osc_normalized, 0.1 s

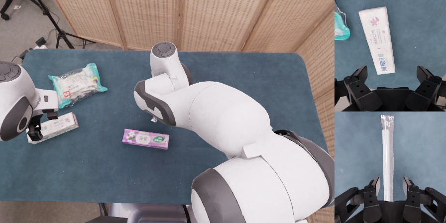R 611 37 34, -1 0 -100, -28 -96 0, 42. L 407 475 143, -13 28 -95, -93 -37 2, 85. Camera 241 -5 842, 35 3 -94, 9 -100 0

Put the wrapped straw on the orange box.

[0.002, 0.000, -0.005, 0.000, 0.000, 0.000, 0.01, 0.004, 0.001, 0.001, 0.000, 0.000, 0.000, -0.99]
